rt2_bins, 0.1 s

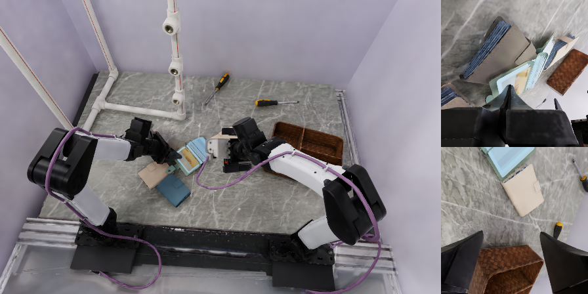R 303 -86 113, 46 44 -78, 83 10 55, 88. L 303 131 36, 45 -51 -73, 49 -54 68, 0. Camera -180 -46 910, 52 2 -85, 7 -100 2

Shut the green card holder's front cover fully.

0 124 136 128 129 121 133 0 128 128 128 128 128 128 255
